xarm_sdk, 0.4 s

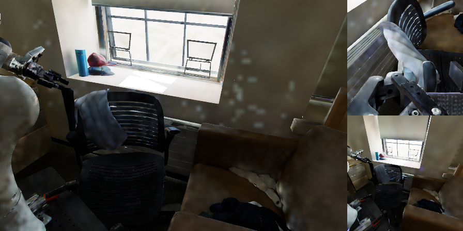R 412 553 453, 67 -55 -49, -65 -76 -4, 66. Camera 17 -418 807, 71 53 -47, 62 -78 7
arm.set_servo_cartesian([411.9, 552.6, 453.2, -175.5, -60.6, -44.6])
arm.set_gripper_position(640)

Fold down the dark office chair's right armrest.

arm.set_servo_cartesian([413.9, 552.4, 463.4, -178.5, -60.5, -43.6])
arm.set_gripper_position(641)
